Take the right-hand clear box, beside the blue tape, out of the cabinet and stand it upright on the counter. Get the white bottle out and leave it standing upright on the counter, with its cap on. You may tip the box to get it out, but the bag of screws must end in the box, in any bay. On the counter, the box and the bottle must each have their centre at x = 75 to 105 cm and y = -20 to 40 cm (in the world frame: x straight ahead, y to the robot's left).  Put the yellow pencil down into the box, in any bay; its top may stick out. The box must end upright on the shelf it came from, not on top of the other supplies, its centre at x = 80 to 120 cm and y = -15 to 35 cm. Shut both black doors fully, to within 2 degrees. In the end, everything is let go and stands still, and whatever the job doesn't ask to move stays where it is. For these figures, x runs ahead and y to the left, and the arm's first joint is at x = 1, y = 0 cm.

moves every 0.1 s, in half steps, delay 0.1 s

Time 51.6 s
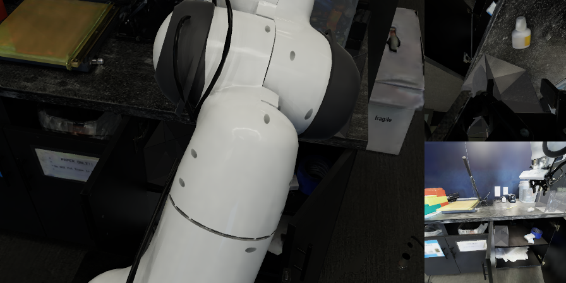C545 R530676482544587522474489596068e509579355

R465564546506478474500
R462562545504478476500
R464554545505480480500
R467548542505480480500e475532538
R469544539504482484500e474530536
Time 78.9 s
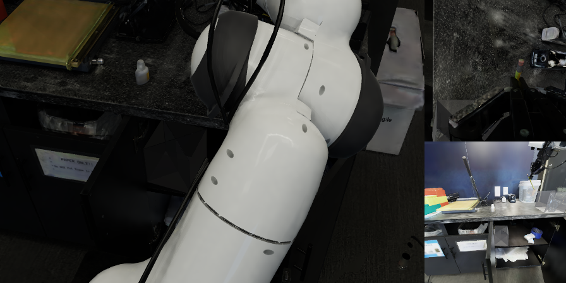C545 R525645505484588545513456589006e518584356

R497476497
R499486498
R501496498
hold
R502504499
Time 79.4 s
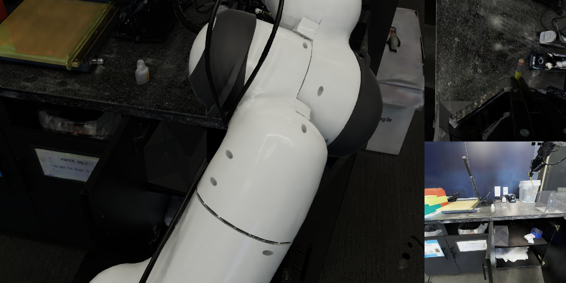C545 R524642504483588545513457589006e518584356

R500504500
R500504500
R500504500
R500504500
R500504500
R500504500
R500504500
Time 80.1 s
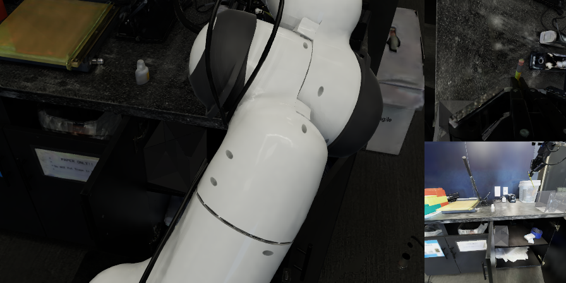C545 R525642504483588545512456589006e518584356

R512484497504512514494
R523462494505522526494
R541444491507532533494
R555436490506538538494
R562436490504542538494
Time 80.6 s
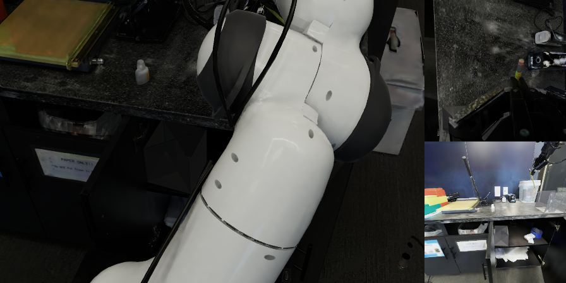C545 R529637503475584549528457586006e521583353

R563438490502544541494
R568446491502544541494
R574452491502544541494
R580458491500544541494
R587460492500544541494
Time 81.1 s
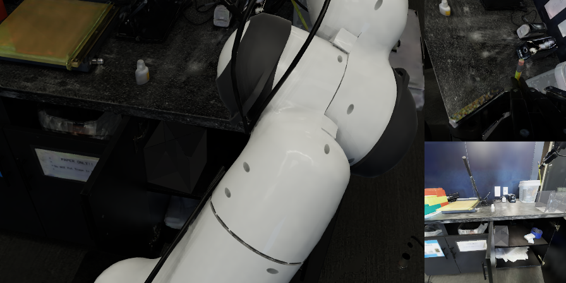C545 R543629500468575558557467575006e526582349

R587462494500542541494
R588464496501542543494
R588466498501542545494
R588468498501542545494
R587470500501540543494
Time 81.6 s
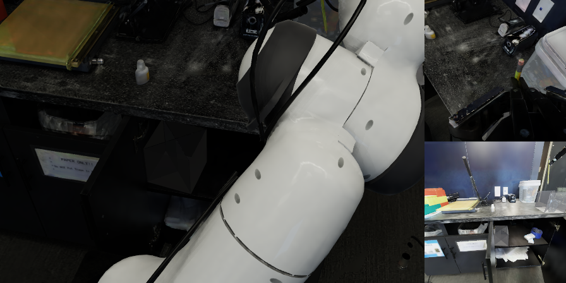C545 R560623497466567567580483558006e531583345

R585470501503540543494
R565490504503532534494e516518504
R547510506501524527494e512516505
R530532511500518516494
R518546514498514509494
